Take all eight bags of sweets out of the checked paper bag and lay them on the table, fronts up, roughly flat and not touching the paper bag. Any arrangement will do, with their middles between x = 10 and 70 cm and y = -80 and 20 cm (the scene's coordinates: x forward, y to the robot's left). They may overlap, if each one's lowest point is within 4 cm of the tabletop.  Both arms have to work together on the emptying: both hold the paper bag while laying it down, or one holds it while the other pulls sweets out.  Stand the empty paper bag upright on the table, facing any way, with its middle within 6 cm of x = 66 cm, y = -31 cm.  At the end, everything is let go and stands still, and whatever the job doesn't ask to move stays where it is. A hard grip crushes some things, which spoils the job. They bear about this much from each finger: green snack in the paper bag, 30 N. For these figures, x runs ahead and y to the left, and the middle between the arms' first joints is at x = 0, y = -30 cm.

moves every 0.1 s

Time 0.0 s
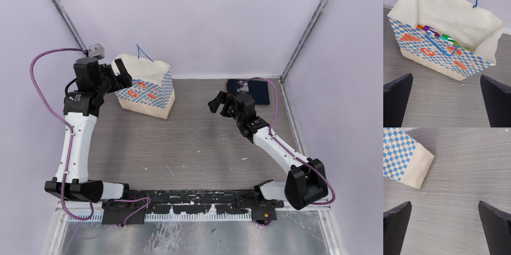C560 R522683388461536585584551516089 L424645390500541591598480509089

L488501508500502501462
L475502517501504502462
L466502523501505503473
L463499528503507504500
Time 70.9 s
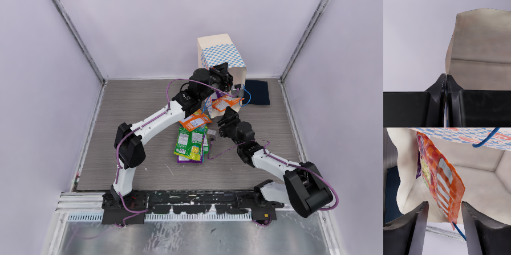C560 R536698384459521589480403513044 L534643407574499567513598487002

R492494519503499501500
R494497516
R495498512
R495499509
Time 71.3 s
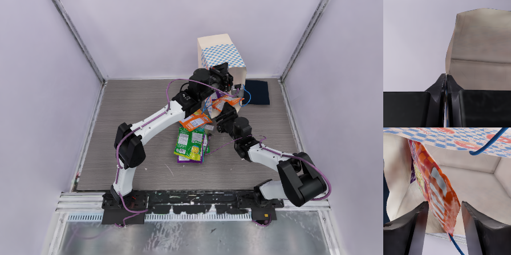C560 R534697389460519590480403512044 L534643407574499567513598487002

R494499509
R494500508
R495501508
R495501508
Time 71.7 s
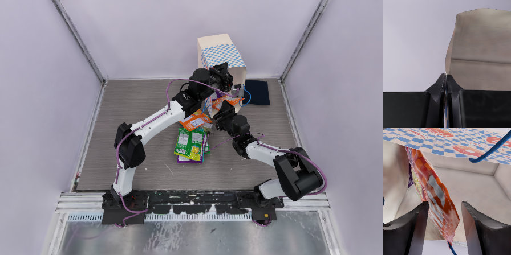C560 R533697392460519590480403512044 L534643407574499567513598487002

R496500506
R497500503
R498499501
hold
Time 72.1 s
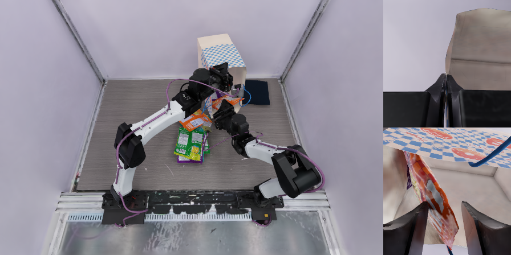C560 R532697393460518590480403511044 L534643407574499567513598487002

hold
hold
hold
hold
hold
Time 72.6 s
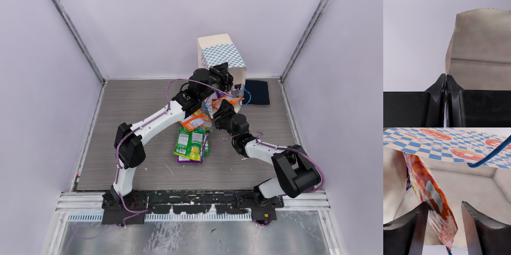C560 R532697393459518589481403511044 L534643407574499567513598487002

hold
hold
hold
hold
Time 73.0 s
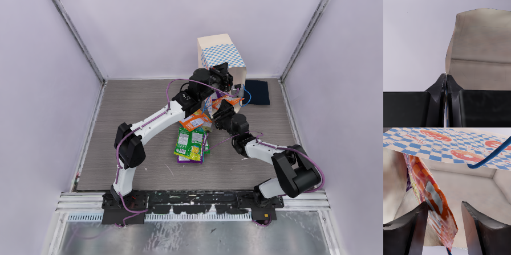C560 R532697393458518589481403511044 L534643407574499567513598487002

R500499500501500497460
R500498500502499495460
R500496501504499492469
R500492500505498493491
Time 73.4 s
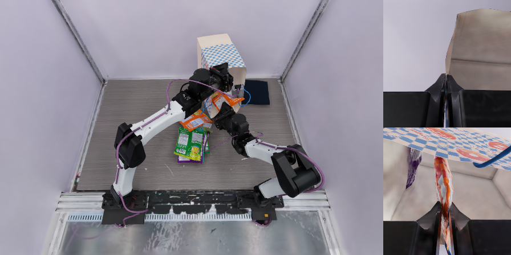C560 R532698393459520589475404510009 L534644407574499567512598487003

R499491500505498492492
R499490499506498491493
R493489490505505490493
R487487482506512488493
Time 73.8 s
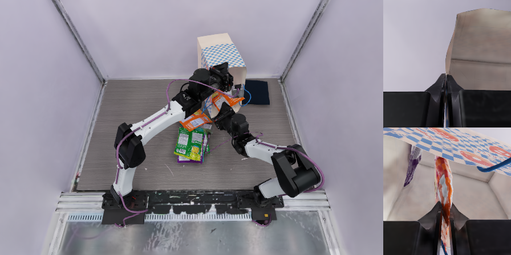C560 R532698393461521590467406508008 L534643407574499567513598488002

R483485473505520489493
R484481469505524490493
R488478465504526495493
R493478463504528499494
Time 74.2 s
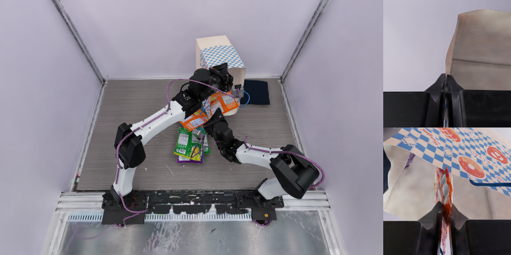C560 R526697383483523596456411514008 L533644408573501568511598487003

R497482458503521507494 L502497499
R501488454502514512494 L502496499
R503493463502507513494 L502495499
R507495460501502515494 L501495499
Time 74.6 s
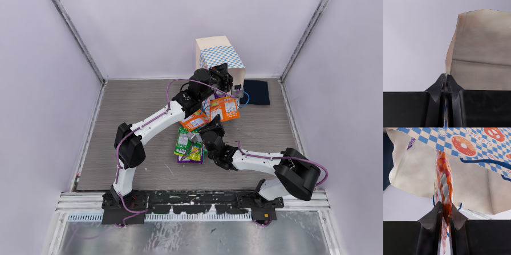C560 R525693372496520598463409517007 L533644408573501568511598487003

R509502460500498515494 L501495499
R510507459499496514494 L501497499
R509508464498495513494 L501498499
R508509471497495511494
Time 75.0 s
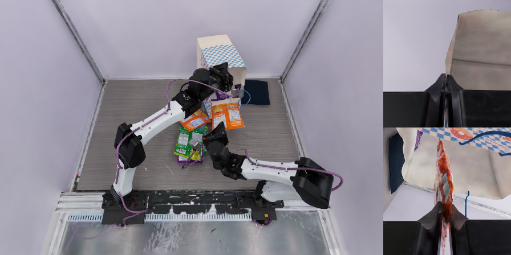C560 R527692362491518598475404515007 L534643407574499567513598487003

R507510477497495509494
R506512480497496507494
R505512483497496505494 L499502501
R504512484497496503494 L499503501
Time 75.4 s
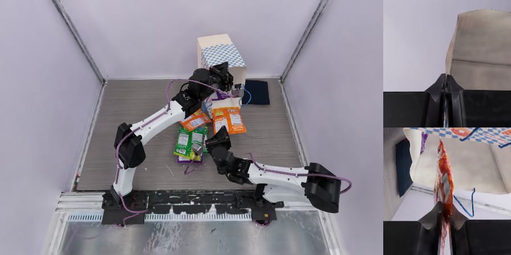C560 R527693357485518597483403515007 L534642407574498567514598488003

R505512485498497503494 L499503501
R509511486498499502494 L499505501
R510511487498499502494 L500506500500499503499
R510510490 L500505500
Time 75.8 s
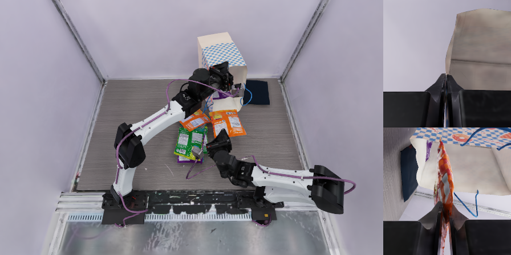C560 R527693354481518596486402516007 L534642407574497567515598488002

R510509492 L499505501
R508510494 L498505502
R506511495 L499505502
R506510495 L500505501
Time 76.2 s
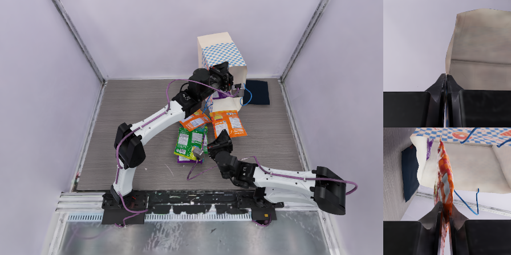C560 R528694354480518596487402516007 L534642407574497567514598488002

R506510496 L500505500
R507508496 L499504501
R506504498 L499503501
R504500499 L500502500
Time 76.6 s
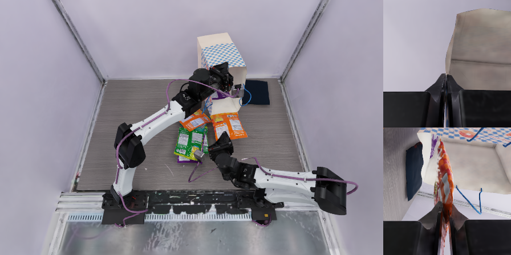C560 R529696352480520596485403517007 L534643407574498567513598488002

R503498500
R502499500
L499502501
L499501501
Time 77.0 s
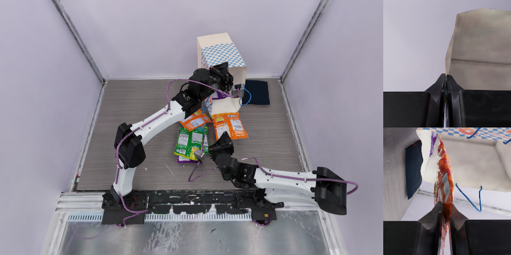C560 R530696352482520596486403517007 L534643407574499567513598488002

hold
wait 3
R515499502500504503494
R530498504499509506494
R535498504498510507494
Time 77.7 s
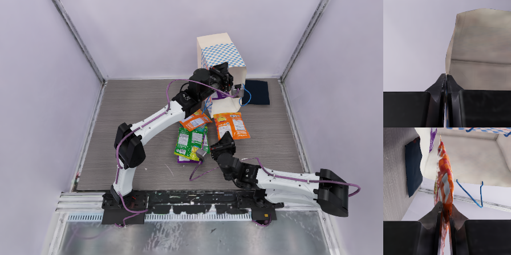C560 R533695353484519597490402517007 L534643407574499567513598488002

R542499505497513508494
R543503505496513507494
R538506504496511505494
R539506504496511506494
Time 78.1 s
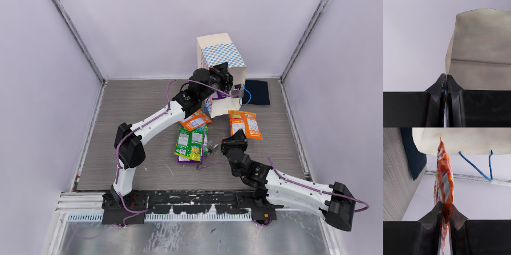C560 R546693354498518598503402518007 L534643407574499567513598488002

R538507504495510507494
R533508504494509506494
R535507504494509506494
R534506504494508507494
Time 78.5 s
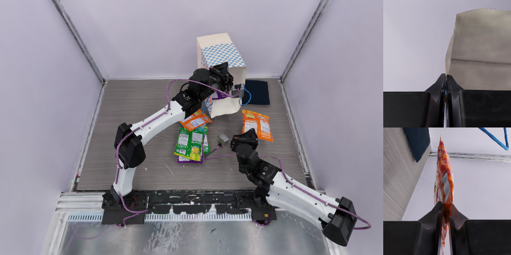C560 R559694355511521597512403520007 L534643407574499567513598488002

R528503504495506508494
R516499503500508529494
R500497503505508550494
R491495504510511568494
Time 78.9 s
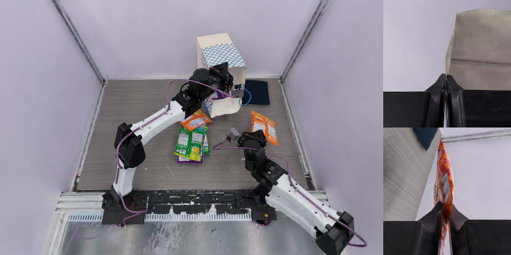C560 R566695356517526595538409518007 L534643407574499567513598488002

R491493504512514578494
R492494503513516582494
R490493503513516584494
R488492503514516585494
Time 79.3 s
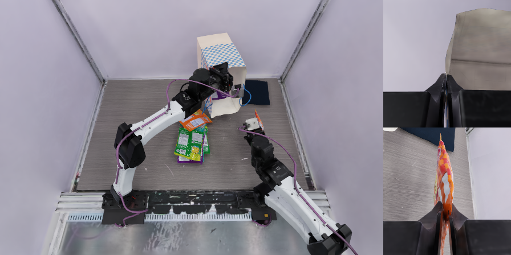C560 R566694357518527595590457495007 L534643407574499567513598488002

R485490503515516586494
R484489504515515586494
R483489504516515586494
R483489504516514586494
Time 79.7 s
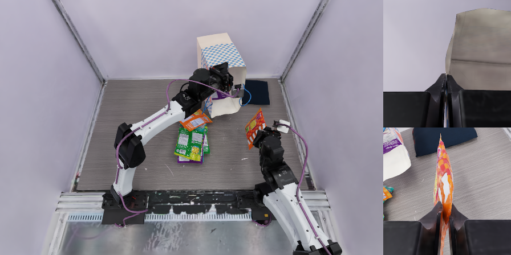C560 R567690357519526595590534473007 L534643407574499567513598488002

R482491503516514586494
R493503510513513567494
R505512518509513548494
R509511521507510530494
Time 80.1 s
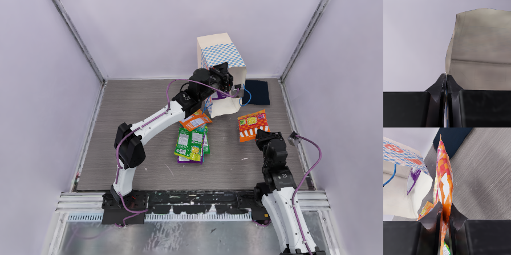C560 R571692359522529593548580464007 L534643407574499567513598488002

R513507524508509521494 L508507489505502500499
R515500525511509517494 L515514478510504500499
R517496526512509515494 L520517470515505500499
R522497528512511514494 L523509464519507498499
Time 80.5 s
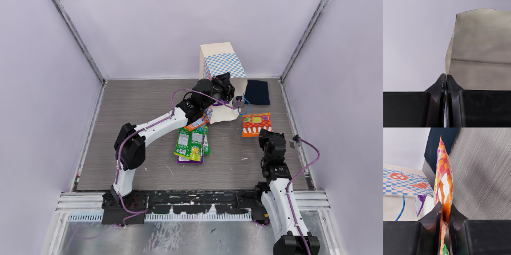C560 R579700365530534589530585457007 L538656402577502564506599489002

R523498529513512514494 L520495463523507495499
R521496528513511512494 L514483469525505493499
R521500527514511512494 L510482470525505492499
R523503526514511512494 L508486472525505492499
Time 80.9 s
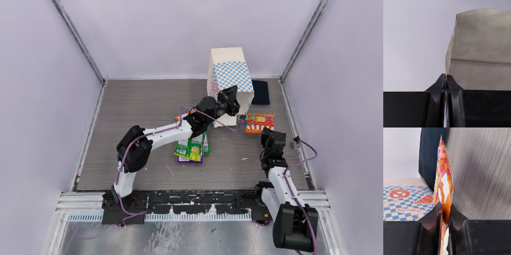C560 R586709371537539584514587453007 L545661391581493558507600504002

R524501525515511511494 L507492474523504493499
R522506522514509510494 L510501471522505495499
R518507521515506509494 L513509468523506496499
R513502519515503507494 L514514472520506497499
